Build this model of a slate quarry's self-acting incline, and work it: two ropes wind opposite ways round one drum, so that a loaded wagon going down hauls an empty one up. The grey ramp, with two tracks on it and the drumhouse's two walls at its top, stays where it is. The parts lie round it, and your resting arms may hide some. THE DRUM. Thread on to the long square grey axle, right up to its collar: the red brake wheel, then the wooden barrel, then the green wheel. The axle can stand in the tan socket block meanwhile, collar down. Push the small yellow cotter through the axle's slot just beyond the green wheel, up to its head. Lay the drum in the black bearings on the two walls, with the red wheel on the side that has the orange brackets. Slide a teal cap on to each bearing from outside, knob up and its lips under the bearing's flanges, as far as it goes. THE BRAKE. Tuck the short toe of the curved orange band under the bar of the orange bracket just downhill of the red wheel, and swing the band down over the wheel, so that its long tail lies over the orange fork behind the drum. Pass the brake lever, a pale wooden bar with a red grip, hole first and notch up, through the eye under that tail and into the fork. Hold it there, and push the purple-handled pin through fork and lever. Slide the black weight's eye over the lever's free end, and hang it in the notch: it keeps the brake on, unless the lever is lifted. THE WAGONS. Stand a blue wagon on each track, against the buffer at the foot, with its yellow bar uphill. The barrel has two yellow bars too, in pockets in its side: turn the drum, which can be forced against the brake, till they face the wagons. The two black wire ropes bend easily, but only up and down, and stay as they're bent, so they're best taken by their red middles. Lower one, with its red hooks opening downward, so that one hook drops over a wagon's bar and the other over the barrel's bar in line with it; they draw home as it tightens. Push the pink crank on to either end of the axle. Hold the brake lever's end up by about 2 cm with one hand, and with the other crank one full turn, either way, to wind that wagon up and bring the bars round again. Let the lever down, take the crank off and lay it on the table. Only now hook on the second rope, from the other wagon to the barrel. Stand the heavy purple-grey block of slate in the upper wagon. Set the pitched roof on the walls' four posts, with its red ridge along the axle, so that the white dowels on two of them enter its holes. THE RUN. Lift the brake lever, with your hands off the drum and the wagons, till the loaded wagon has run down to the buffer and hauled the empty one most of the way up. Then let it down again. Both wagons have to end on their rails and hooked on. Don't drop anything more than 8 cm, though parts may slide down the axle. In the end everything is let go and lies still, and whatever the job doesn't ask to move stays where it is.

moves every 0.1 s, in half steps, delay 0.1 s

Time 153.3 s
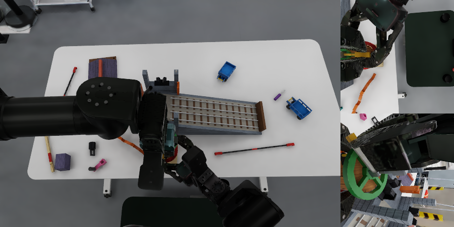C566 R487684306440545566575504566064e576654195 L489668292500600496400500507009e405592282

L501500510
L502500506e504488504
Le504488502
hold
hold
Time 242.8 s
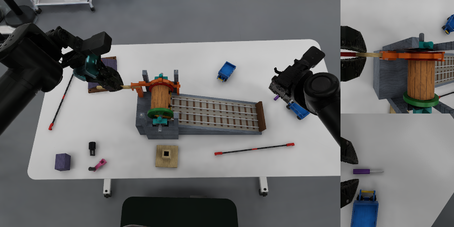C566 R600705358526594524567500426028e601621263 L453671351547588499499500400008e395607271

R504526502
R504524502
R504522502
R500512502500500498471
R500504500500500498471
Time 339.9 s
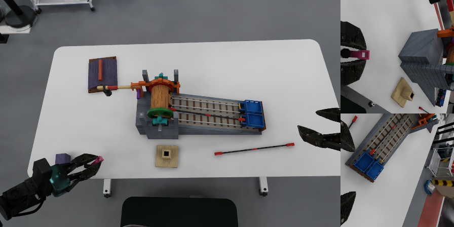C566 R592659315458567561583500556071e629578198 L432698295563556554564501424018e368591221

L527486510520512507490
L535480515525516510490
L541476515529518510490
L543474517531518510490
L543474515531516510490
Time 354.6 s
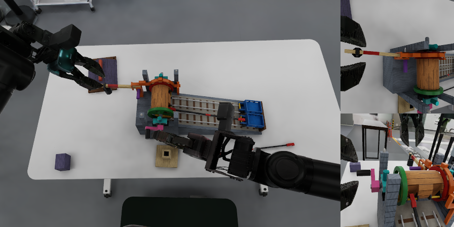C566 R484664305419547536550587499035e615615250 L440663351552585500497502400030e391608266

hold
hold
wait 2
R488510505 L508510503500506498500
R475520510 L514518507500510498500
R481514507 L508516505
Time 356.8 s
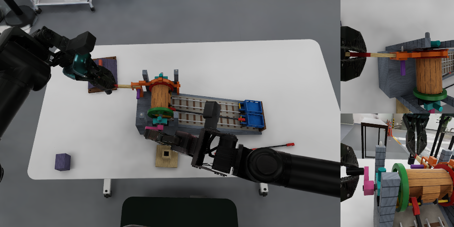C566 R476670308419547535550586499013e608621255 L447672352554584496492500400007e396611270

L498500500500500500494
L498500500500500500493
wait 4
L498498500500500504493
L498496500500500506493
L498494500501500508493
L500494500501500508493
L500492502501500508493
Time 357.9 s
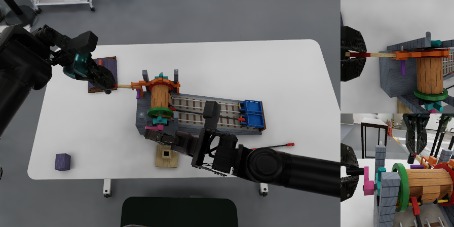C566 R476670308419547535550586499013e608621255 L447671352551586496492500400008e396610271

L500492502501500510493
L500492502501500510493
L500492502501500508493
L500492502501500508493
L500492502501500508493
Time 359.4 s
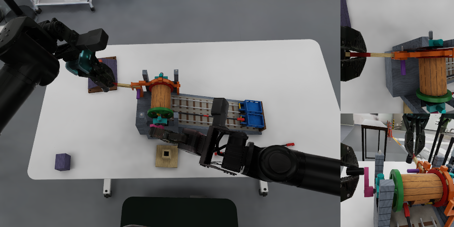C566 R481664308419547535550587499013e612616253 L447669352539592497492500400007e396607272

R530496502
R530500502
R530506502
R530510502
R528514502
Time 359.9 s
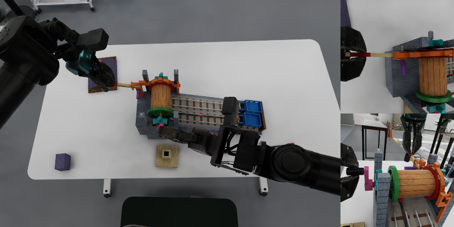C566 R487663308419547535550587500013e617612249 L447669352539592497492500400007e396606272

R526518502
R524522502
R524524502
R522528502
R518532501
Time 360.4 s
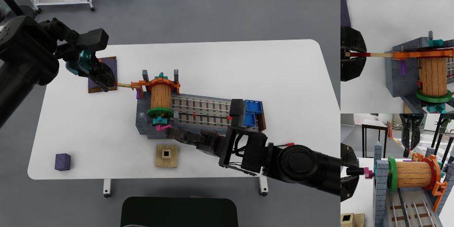C566 R492667308419546535550587500013e619611246 L447669352539592497492500400007e396606272

R512532501
R508532501
R504530500e494520494
R500530500e492522493
R496526500
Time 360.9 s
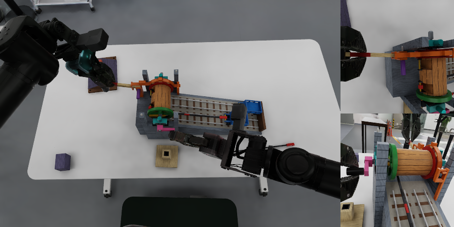C566 R494674308419547535550587500013e618613245 L447669352539592497492500400008e396605272

R496522500
R496518502
R498514500
R498512500
R496514500
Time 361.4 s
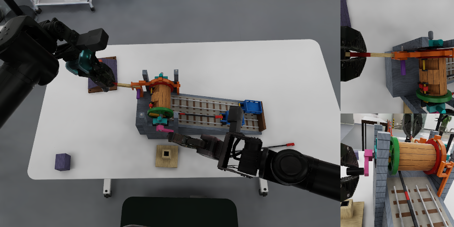C566 R493677308419547535550587500013e617616246 L447669352539592497492500400008e396605272

R494516500
R494516500
R496510500
R500506500
R502506500
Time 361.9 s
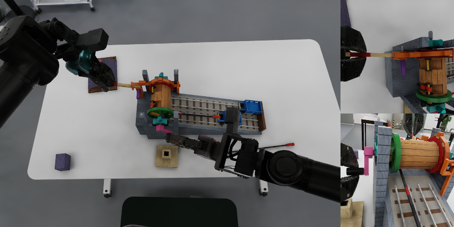C566 R491679308419547535550587500013e615618246 L447669352539592497492500400008e396605272

R502506500
R502504500
R502504500
R502504500
R502504500
R502504500
R502502500
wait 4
R494508500
R484514501
R478516500
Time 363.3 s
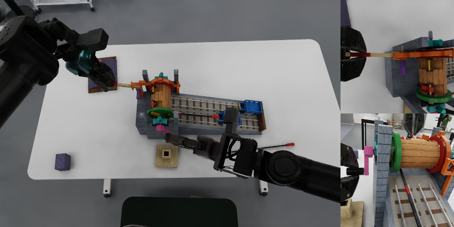C566 R490680308419547535550587500013e615619247 L447669352539592497492500400008e396605272

R476514500
R474508500
R474506500
R474502500
R474498500
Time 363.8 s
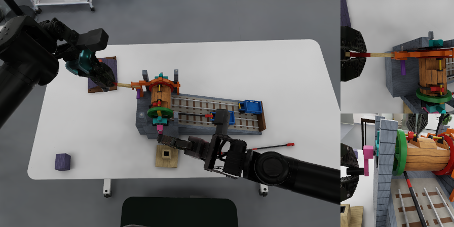C566 R484682308419547535550587500013e611622250 L447669352539592497492500400008e396605272

R474494500
R474490500
R474484498
R472480496
R474474496
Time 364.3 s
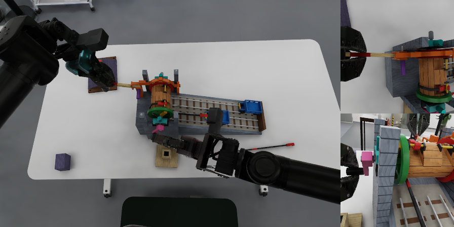C566 R479681309420548536551586499013e608624252 L447669352539592497492500400008e396605272

R474468496
R476460496
R478454496502498506490e496504500
R484450501504498506490e500502498
R488452501
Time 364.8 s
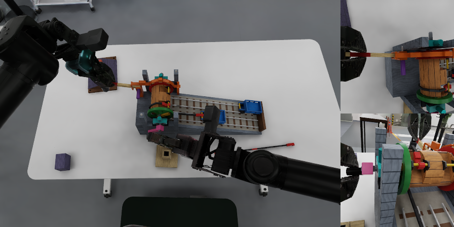C566 R477676308420549535552586498014e607625253 L447669352539592497492500400008e396605272

R494454502
R496452504
R494458506504498504490 L500504500500500498493
R489460509506498506490 L498506500500500494493
R487460511508500507490 L498508502501500492493
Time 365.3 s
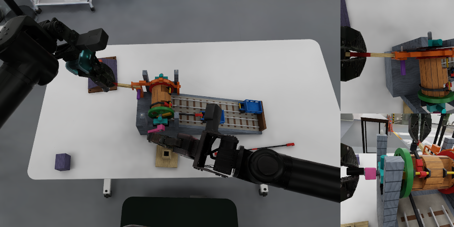C566 R478674307421551534553585496013e608624252 L447669352541591497491500400007e396606272

R487460511508500507490 L498508502498498494493
R487460511507500509490 L498508502498498494493
R487462511507498509490 L498508502500500494493
R487462509507498509490 L498510502500498494493
R487462511508500507490 L498512500498498494493
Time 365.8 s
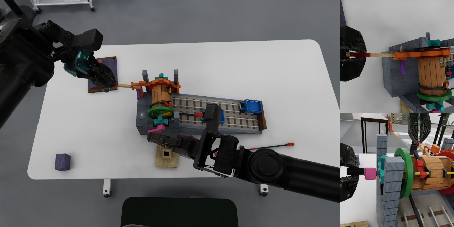C566 R478674307421551534553585496013e608624252 L447669352546589496491500400007e396607271

R487462511508500507490 L498512502498498494493
R487462511507498509490 L498512500498498494493
R487462509507498509490 L498514500498498494493
R487462509506500506490 L498516500498498494493
R487462509506500506490 L498516500498498494493
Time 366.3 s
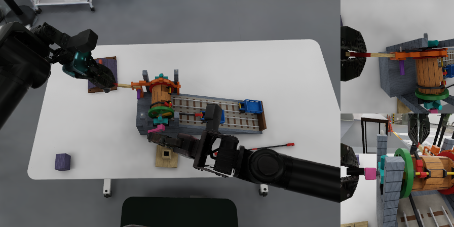C566 R478674307421551534553585496013e608624252 L447670352552586496491501400007e396608271

R485462509507498509490 L498516500498498494493
R486462505507500509490 L496516500
R486462499506502506490 L496514500
R486462497504502506490 L498514500
R484462493505500508490 L496514498
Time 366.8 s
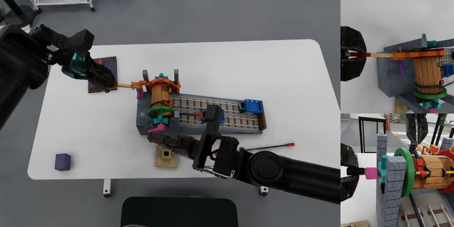C566 R478674307422551536553584495013e608624252 L447670353555583496491501400007e396609271

R483462489505500508490 L496514500
R483462489503500508490 L496514500
R481462491503498508490 L496514500
R479462490505496508490 L496516500
R479462490505494508490 L494516500
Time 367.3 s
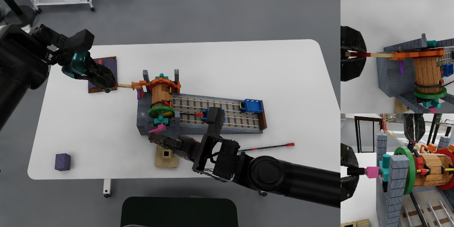C566 R479673306423552538553584493013e608625250 L447670352555583495491500400007e396609271

R479462490505494508490 L494514500
R478462492505494508490 L494514500
R478462492505494508490 L494516500
R478462492505496508490 L494516500
R478462492505496508490 L494514500
R478462492505494508490 L494514500
R478462492505494508490 L494516500
R478462492505494508490 L494516500
R478462492505496508490 L494514500
R476462492505496508490 L494514500
R500500500500500500490 L500500500500500500493
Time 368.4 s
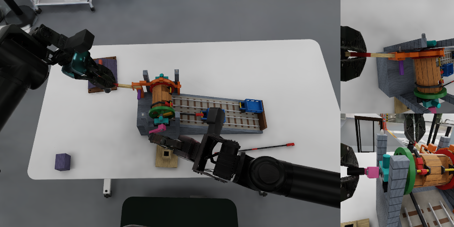C566 R479674306424552538553584493013e609624250 L447670352555583495491500400007e396609271

hold
R497494510
R497492512 L500504502
R497490510 L500504502
R499490510 L500502504
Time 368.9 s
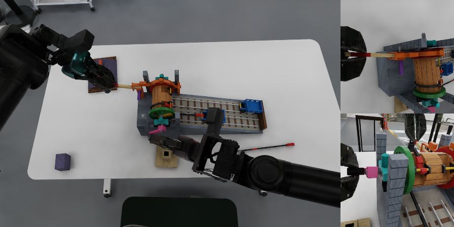C566 R479674306423552537554584492013e608625251 L447670352555583495490500400007e396609271

R499490510 L500502504
R497490510504500502490 L500502502502498502493
R497492510506498504490 L500500500502496506493
R497494510506496504490 L500498500502496506493
R497496510506496504490 L500498500502496506493
R497496510506496504490 L500498500502496506493
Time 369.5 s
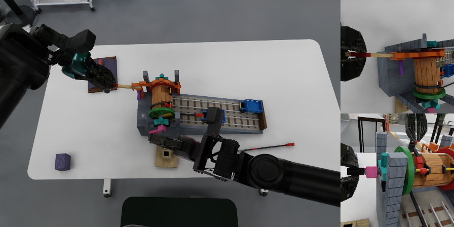C566 R479675306422551536553585494014e608624251 L447669352553584496492500400007e395608270

R497494508506494504490 L500496500501498508493
R495494508506494504490
R495494508506496506490
R495492508506498504490
R496490506
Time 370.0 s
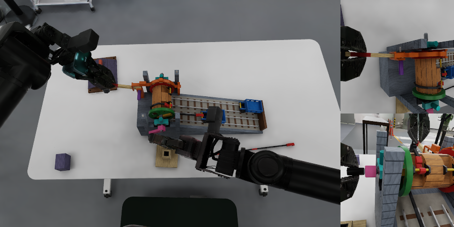C566 R478676307419547534550586499014e608624251 L447669351550587497494500400007e394607270

R496490506
R496490506
R496490504
R496490504
R496492502
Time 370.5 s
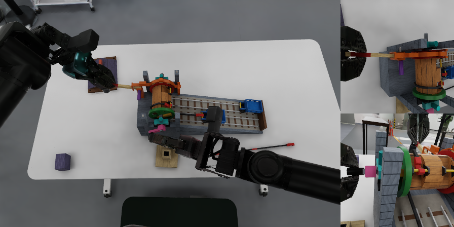C566 R478676307419547535550587500014e608624251 L447669351550587497494500400007e394607270

R498492502
R498494502
R498496502
hold
hold
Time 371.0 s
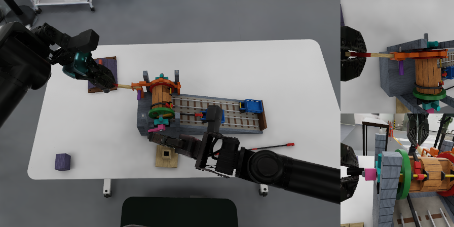C566 R478675307418546535550587501014e608624251 L447669351550587497494500400007e394607270

hold
hold
R496498500
R494496500 L502498500500500498493
R492490497
R494486498
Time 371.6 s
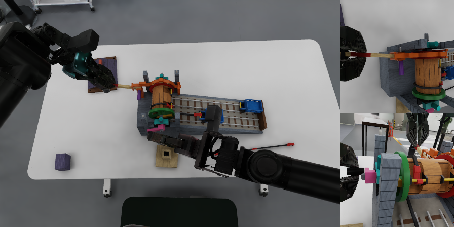C566 R477674308419546535550587501014e608624251 L447669351550587497494500400007e394607270

R496484496
R498486496
R498492496
R500492496
R502490496
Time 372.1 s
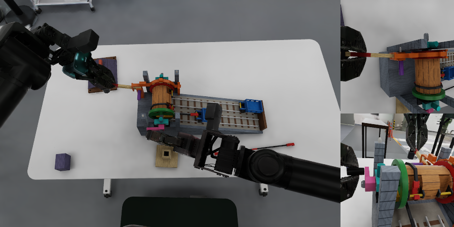C566 R477671308419546535550587501014e608623252 L447669351550587497494500400007e394607270

R500492496
R502492496
R504490494
R502494494
R500500496
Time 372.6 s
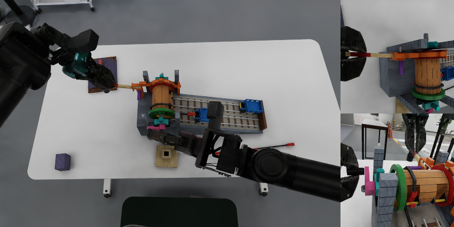C566 R478669308419546536549587501014e609622252 L447669351550586497494500400007e394607270

R498502496
R498502494
R498502494
R498502496
R498502496
R498502496
R498502496
R500502496
R500502496
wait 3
L500502498500500498493
L500504498500500494493
L500506500499500492493
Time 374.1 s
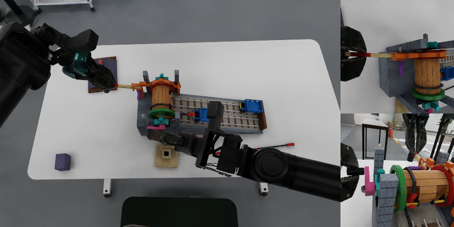C566 R478668308419546535550587501014e609622252 L447669351551586497494501400007e394608269

L500506500498500494493
L500506500498500494493
L500506500499500492493
L500508500499498492493
L500508500500498494493
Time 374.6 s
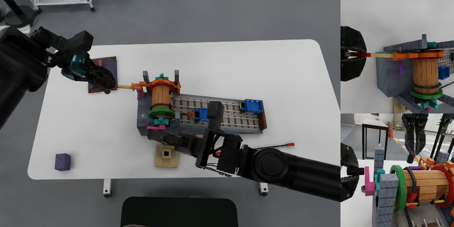C566 R478668308419546535550587501014e609622252 L447670351557582496494500400007e394609269

L500506500500500494493
L500508500500500494493
L500508500498500494493
L500508500499500492493
L500508500499500492493
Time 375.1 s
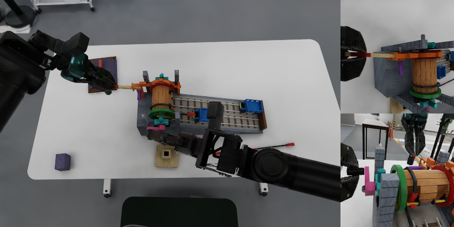C566 R478669307418546535550587501014e609622251 L447671351561579496494500400007e395611269

L500506498498498494493
R500500496498502500490 L498506498
R501500492498504500490 L500504498
R499500488498504500490 L500504500
R499502484496504500490 L500504500
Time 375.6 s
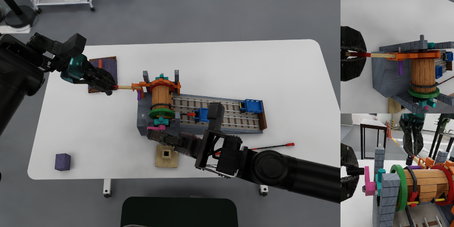C566 R478668307419546537549587499013e610623251 L447672351564577496494500400007e395612269

R499502484 L498504500
R497502486 L498504500
R497502486 L498504500
R497502486 L498504500
R497502486 L498504500
R497502486 L498504500
R497502488 L498504500
R497502488 L498504500
R497502488 L498504500
R497502488 L498504500
R497502488 L498504500
R497502488 L498504500
R497502488 L498504500
R497502490498500500490 L498504500
R497502492 L498504500
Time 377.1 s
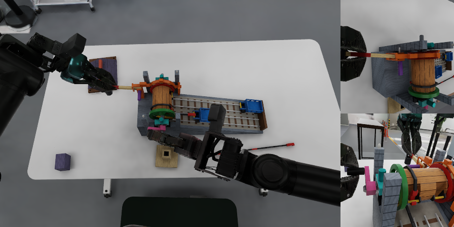C566 R478668307420546539549587497013e610623250 L447672351564576496494500400007e395612269

R498502494496502500490 L498504500
R498502496496504500490 L498504500
R498502496 L498504500
R500502498498504500490 L498504500
R498502496 L498504500
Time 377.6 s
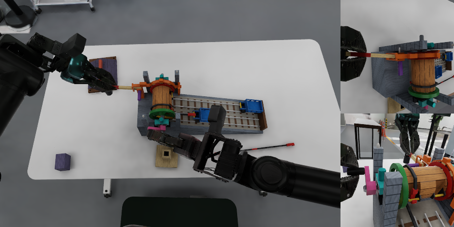C566 R478668307421547540549587495013e609624250 L447672351564576496494500400007e395612269

R498504494 L498504500
R501502492 L498504500
R501502490 L498504500
R501502490496500500490 L498504500
R499502488 L498504500
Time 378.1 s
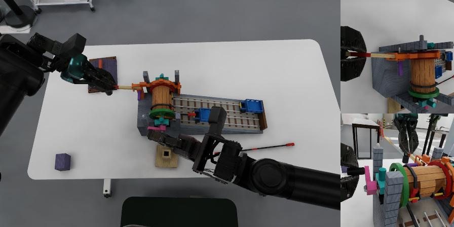C566 R478668307422547541549587494014e609624250 L447672351564576496494500400007e395612269

R499502488 L498504500
R499502486 L498504500
R499502484 L498504500
R497504484498500500490 L498504500
R497504484 L496504502
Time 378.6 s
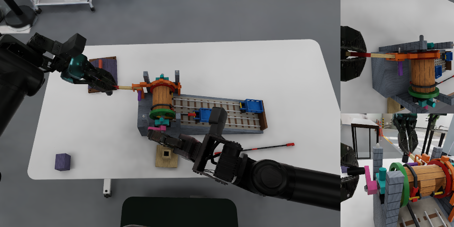C566 R479668307422547542549587493014e609624249 L448672351564576496494500400007e395612269

R497504486 L496504502
R497504486 L496504502
R497504486 L496504502
R497504486 L496504502
R497504486 L496504502
R497504486 L496504502
R497504486 L496504502
R497504486 L496504502
R497504486 L496504502
R497504486 L496504500
R497504486 L496504500
R497504486 L496504502
R497504488498496498490 L496504502
R497506490498494498490 L496504502
R495506492500492500490 L496504502
R496506496500492500490 L496504500
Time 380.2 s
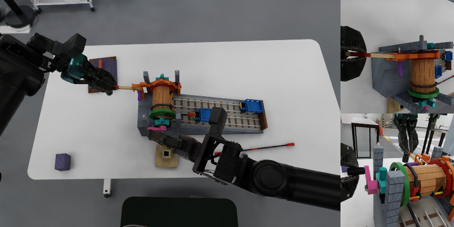C566 R479668307422547541549587493014e609624249 L448672351565576496494500400007e395612269

R496504500500494500490 L496504500
R498502504502496500490 L496504502
R498500500 L496504502
R498500494 L496504502
R499500492 L496504500
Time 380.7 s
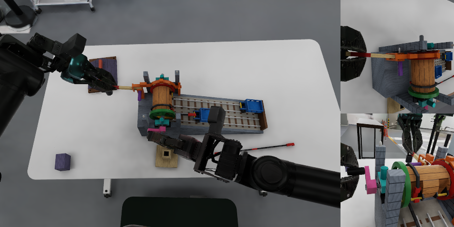C566 R478669306421547538549587496014e610624250 L448672351565576496494500400007e395612269

R499500488 L496504500
R499500492 L496504502
L496504502
L496504500
L496504500
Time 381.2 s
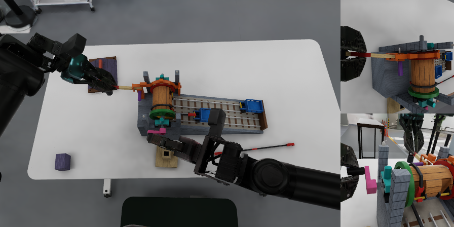C566 R478669305421547538549587496014e610624249 L448672351565576496494500400007e395612268

L496504502
L496504502
L496504500
L496504500
L496504502
L496504502
L496504500
L496504500
L496504502
R500498494 L496504500
R501498488 L496504498500496502493
R501500490 L496504498
R501500492 L496502496500494500493
R501500490 L496502494500494500493
R501500490 L496502494500494500493
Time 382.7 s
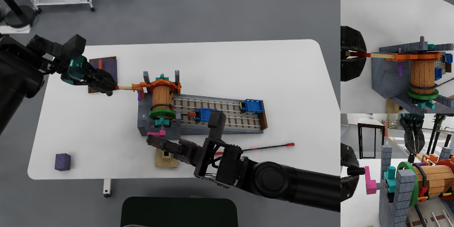C566 R478669303421547538549587496014e610624248 L448672351565576498498500400008e393612267

L496502494500494502493
R504502504 L496502496
R504502504 L496502498
R504502504 L496504498
R504502504 L496504498
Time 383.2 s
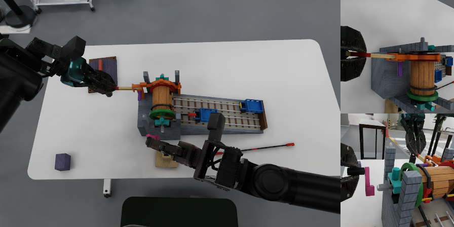C566 R478669301420547538549587496014e610624248 L448672350564577501501500400008e391612265

R504502504 L496504500
L498502500
L498502500
L498502500
hold
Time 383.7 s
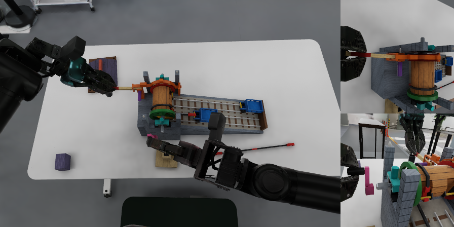C566 R478669302420547538549587496014e610624248 L448672350564577501501500400008e391612265

hold
hold
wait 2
R499498488 L498502500500500500519
R500498474 L498502500500500500519
R509504459494496494490 L490490497500500500516
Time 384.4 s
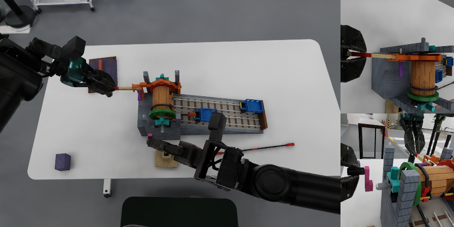C566 R478669301421547539549587496014e611623247 L447672350564577501501500400015e391611265

R521508451489494487490 L490476495500502498506
R544504469489496483490 L486470497
R563504484491498479490 L490470499
R564504497493500479490 L492474497
R562502504495502482490 L496478498
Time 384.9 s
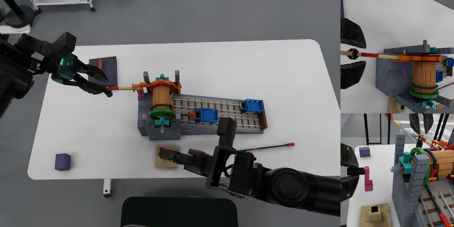C566 R489672293427561532562578490013e617617244 L442668350563577501502500400025e390609264

R565502515495504482490 L498484498
R569504521495504480490 L500486498
R545500515499502488490e511486485 L502490498
R545500517501504490490e511488483 L504492496
R561510518497506486490 L506494496
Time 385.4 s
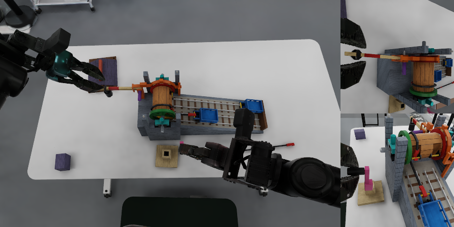C566 R504672296438572531572568486013e622609241 L440665350563577502502500400025e389608264

R570510525497506482490 L508496497
R547502521499504488490 L508496497
R545502521499504490490 L508496497
R558506524499506486490 L508498497
R570506531499508484490 L506498498
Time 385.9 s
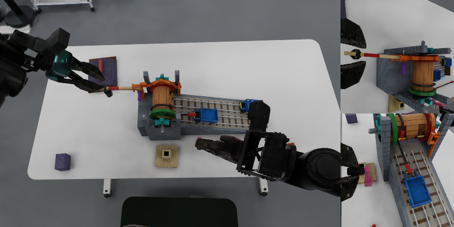C566 R518675301449580531579558481013e624604238 L440665350564577501502500400025e389608264

R545502519499506490490
R545504521499506490490
R556506524499506488490
R570506533499508484490
R547504521501506490490
